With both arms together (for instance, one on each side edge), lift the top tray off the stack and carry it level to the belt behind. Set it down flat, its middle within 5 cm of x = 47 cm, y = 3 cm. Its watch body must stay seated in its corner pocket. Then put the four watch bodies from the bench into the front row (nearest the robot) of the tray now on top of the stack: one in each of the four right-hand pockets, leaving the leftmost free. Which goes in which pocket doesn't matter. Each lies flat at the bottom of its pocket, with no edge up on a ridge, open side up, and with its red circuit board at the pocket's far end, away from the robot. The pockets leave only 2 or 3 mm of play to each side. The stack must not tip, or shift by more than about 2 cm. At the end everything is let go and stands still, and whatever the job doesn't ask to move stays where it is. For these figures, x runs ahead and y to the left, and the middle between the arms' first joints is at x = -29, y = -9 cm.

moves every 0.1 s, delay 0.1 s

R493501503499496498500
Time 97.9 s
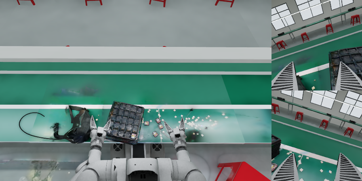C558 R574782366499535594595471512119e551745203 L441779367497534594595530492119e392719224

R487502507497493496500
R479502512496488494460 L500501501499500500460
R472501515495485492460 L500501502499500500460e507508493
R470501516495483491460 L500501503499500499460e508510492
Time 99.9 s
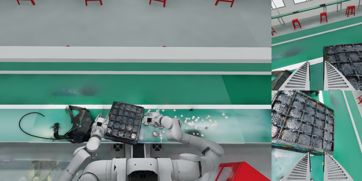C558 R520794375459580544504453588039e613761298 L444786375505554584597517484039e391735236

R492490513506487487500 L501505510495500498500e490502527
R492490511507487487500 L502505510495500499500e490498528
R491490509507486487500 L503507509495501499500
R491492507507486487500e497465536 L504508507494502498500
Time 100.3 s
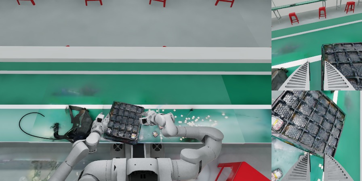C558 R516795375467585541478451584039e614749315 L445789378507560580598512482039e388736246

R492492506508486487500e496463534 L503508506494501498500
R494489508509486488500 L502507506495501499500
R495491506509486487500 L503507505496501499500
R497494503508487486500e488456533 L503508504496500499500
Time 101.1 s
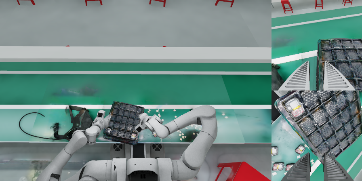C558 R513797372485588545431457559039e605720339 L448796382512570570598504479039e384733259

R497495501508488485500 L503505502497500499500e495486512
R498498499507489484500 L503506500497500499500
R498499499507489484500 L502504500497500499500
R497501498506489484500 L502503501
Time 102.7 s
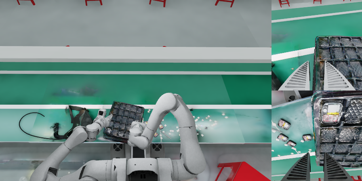C558 R512801368513580559402500521039e555690351 L450799382515574566598500478039e382726266

hold
hold
hold
hold
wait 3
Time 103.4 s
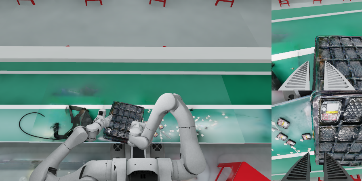C558 R511801368513579560402500521039e555688350 L450799382515574566598500478039e382725266

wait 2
R501505500 L501504501499500499500
R501508501 L501508502
R502508500 L501507501
R500507500 L501505500
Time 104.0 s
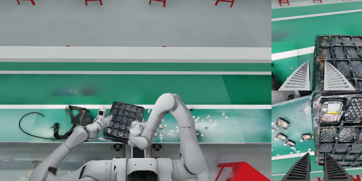C558 R512802368513579560402500521039e554689350 L450801383515574565598499479039e382725267

R499507500e491497498 L501506500
R499508500e489496497 L501507499
R499503502 L501505499
R499503502 L501505499
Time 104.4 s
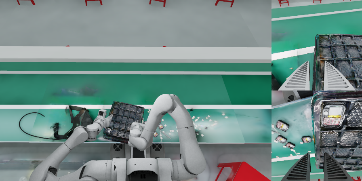C558 R511805367513580559402500521039e551689350 L450803383515574565598499478039e382726267

R501504502 L501506498
R501504501 L501505498
R501504500 L502504498
R501504500 L501504499
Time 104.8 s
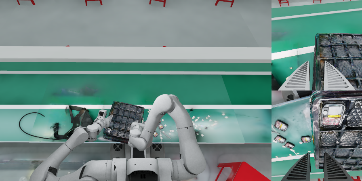C558 R511805368512579560402500521039e551689350 L450804383515574565598499478039e382726267

R501504500 L501503499
R500503500e496498499 L501502499
R500502500e497498499 L501501499
hold
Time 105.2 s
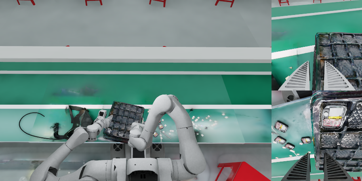C558 R512806368513579559402500521039e550689350 L450805383515574565598499478039e382726267

L501501499
hold
hold
hold
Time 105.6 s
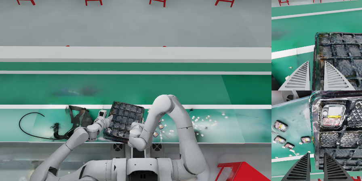C558 R511806368513579560402500521039e550689350 L450805383515574565598499478039e382726267

hold
R501501500499501500492 L501500499500500500492
R501501500499501500492 L501500499500500500492
R500500499500500500484 L500500500500500500484
R499500499500500500484 L500500500500500500484
R499500499500500500485 L500500500500500500486
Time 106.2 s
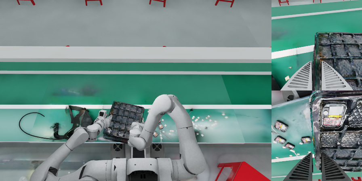C558 R512806368513579559402500521020e550689350 L450805383515574565598499478020e382726267

R500500500500500500489 L500500500500500500490
R500500500500500500493 L500500500500500500494
R500500500500500500494 L500500500500500500491
R500500500500500500494 L500500500500500500494
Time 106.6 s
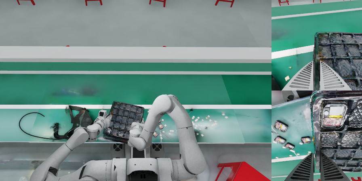C558 R512807368513580559402500521016e550689350 L450805383515574565598499478015e382726267

L500500500500500500495
R500497500 L500498500
R500495500 L500495500
R500490500 L500490500
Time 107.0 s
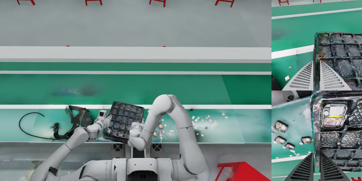C558 R511806368513580559402500521016e550689350 L450805383515574565598499479015e382726267

R500486501 L500486500
R500486501 L500486500
R501487501 L501487500
R501492501 L501492500
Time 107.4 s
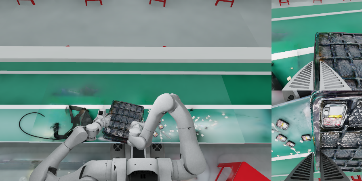C558 R511802368513580559402500522016e551686349 L450800383515574565598498479015e382725267

R501496501e498492498 L501497500
R501498500e497494498
R501498501
hold
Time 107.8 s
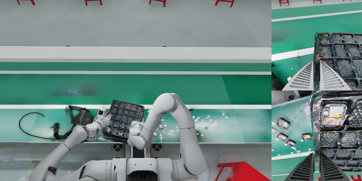C558 R511801368513580559402500522016e551683349 L450799383515574565598498479015e381724267

hold
R500499504 L500499503
R500499507 L500499506
R500500515 L500500513
R500500522 L499500519
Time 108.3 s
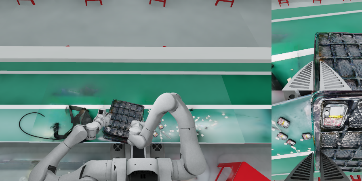C558 R511800369513580559402501521016e552682349 L450799384515575565598499478015e381723269

R500499531501499501490 L498498527501498500490
R500498537 L499497532
R498496540501499501490 L497494536501498501490e503499532
R497496542501498501490 L496492539e504515530
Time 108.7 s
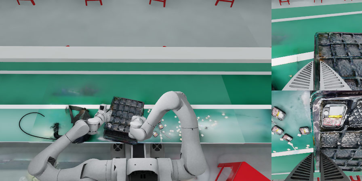C558 R512801382512580558402501519016e559680349 L450802394514576564598498480015e382719281

R498496542 L498486542503498500490
R498496541501498501490 L498486542503497500490
R499497540 L499488541502497499490
R499498539501498500490 L499489541502498499490
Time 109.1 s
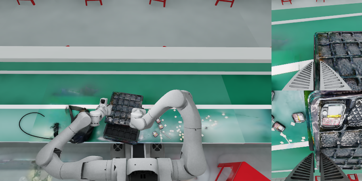C558 R512801397510580559401500517016e565678349 L449801407512576564599499483015e384725292

R499499539 L499490540502498500490
R499499538500498500490 L499492539502498500490
R499500537 L499492538502498500490
R500501536500498501490 L500494537
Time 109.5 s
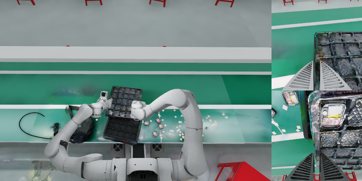C558 R511800412509580560401501514016e568678349 L449800421510575565599499485015e388731303

R500502536 L500495537501498499490
R500502537500498500490 L500496537501498499490
R500502537 L500496536501498500490
R500502536500498500490e504516504 L500496535501498500490
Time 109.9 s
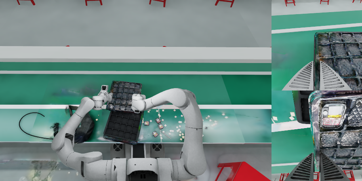C558 R511799425507579560401500512015e570681350 L448800433509575566599499487014e393733311

R500503536e504518504 L500496535
R501504535499499500490 L501497535501498500490
R501503535499498500490 L501497535
R501503536 L501497535501498500490
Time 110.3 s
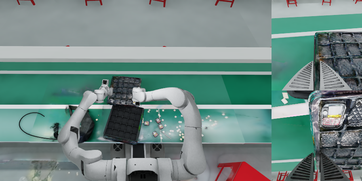C558 R511799442506580560400500510015e569687351 L448800448507574566599499490014e400732322

R500507535500498500490 L500500534
R500510535 L500503533500498500490
R500516532500498500490 L500509531
R501521530 L501514529501498500490
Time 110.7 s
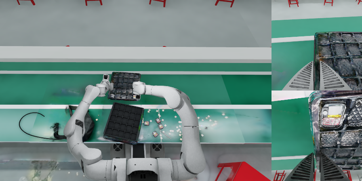C558 R511801454504580560400500508015e566695352 L448801459506575566600499492014e406731329

R501528522 L501522522
R501534515500499499490 L501527517
R500537508 L500531510
R500535503e492538495 L500528506
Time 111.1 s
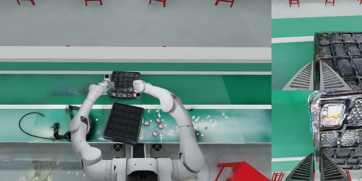C558 R511811463504579561400499506015e561708352 L448811467505574567600499493014e412730335

R501527499e496529496 L501520503
R502524496 L502518501
R502521497 L502516501
R500519498 L500514501
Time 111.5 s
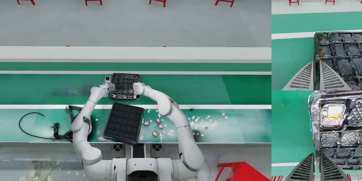C558 R511820464504579561400500506015e558719350 L448820468505574567600499493014e415732336

R500517498 L500512501
R501513498 L501508502
R501511498 L501507501
R501509498 L501506502
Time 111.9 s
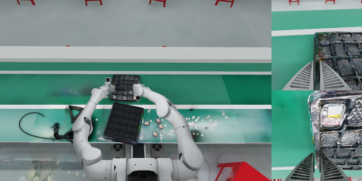C558 R511824464504579561400500506015e556723349 L448824468505574567600499493014e416734336

R501510498 L501506501
R501509498 L501505502
R501509498 L501505501
R500508498 L500504502
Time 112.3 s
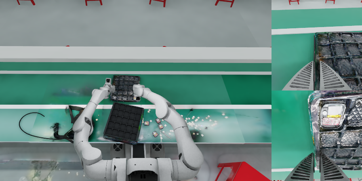C558 R511826464504579561400500506015e555725348 L448826467505574567600499493014e417734336

R500508498 L500504502
R501506498 L500502502
R500504498
R500503498
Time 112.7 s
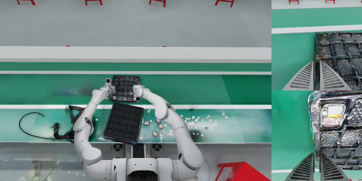C558 R511827464504579561400500506015e555727348 L448827467505575566600499493014e417734336

R500503498
R500503499e501505498
R500503499e501505498
R501504497
R501501498
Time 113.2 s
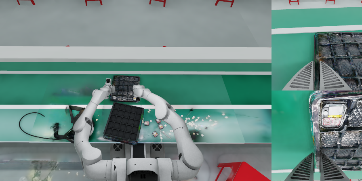C558 R511828463504579561400500506015e555728348 L448827468505574567600499493014e417735336

hold
R501498501
R501498501
R500499502
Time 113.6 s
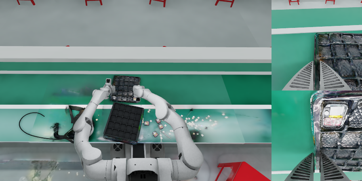C558 R511829463504580560400500506015e555728348 L448827468505574567600499493014e417735336

R500499501
hold
hold
hold
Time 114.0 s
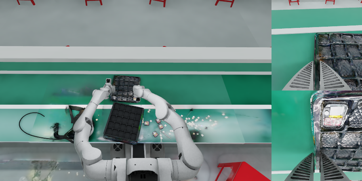C558 R511829463504580560400500506015e555728348 L448827468505574567600499493014e417735336

hold
R500499501500500500516 L500500499499499500518
R500498501500500500516 L500499499499499500518
R500494501500500500514 L500496499500500500515
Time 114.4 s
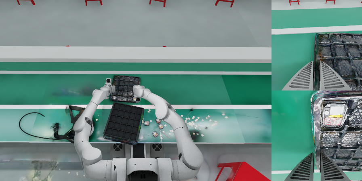C558 R511828463504580560400500506022e555727348 L448827468504574567600500494022e417734336

R499489500 L502494499
R502480498499503503500 L500485498
R503474496499506505500 L500477498
R508476491498511508518 L497471496500499500500
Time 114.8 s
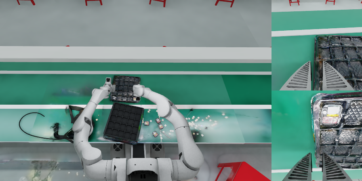C558 R511824461504581559400499508030e559722350 L448822468505574567600499494030e415734336

R510482485497515512518 L495470493501499500500
R513490482496517512510 L492475487502499500500
R515495481496517512500e530494500 L489480481502500500500
R514498479496517512500e529498498 L485485477501500500500
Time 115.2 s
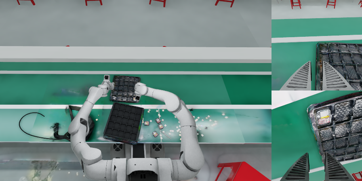C558 R514817454502584554406483530046e570714352 L446808465505571570600499495030e408733330

R518501477496518511500 L483488475501499501500
R516502475495518511500 L483490474502499501500e479508473
R514499477495518510500 L484491473
R515499478495518510500 L484495471500500500500
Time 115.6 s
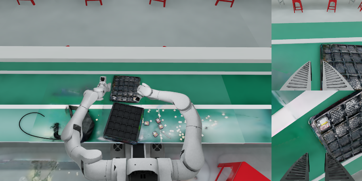C558 R520818445502588548419473553046e579713351 L440801456504569572600499496030e400734320

R514499478496518510500 L483493473501499500500
R515500477496519509500 L481493473502499501500
R515502476495519509500 L482493473
R514504475494519509500e517511493 L481494473501499500500
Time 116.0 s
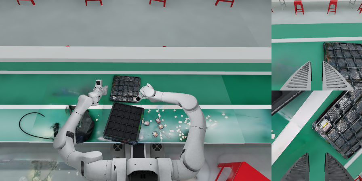C558 R524816438501590543436467570046e585713349 L434797447503567574600499496030e393733311

R515504474494519508500e516512493 L481494474502499500500
R516508472494519508500 L481497473502499501500
R515507472494519508500 L482498472e487491468
R515505474495519507500 L482499472501499500500e488490467
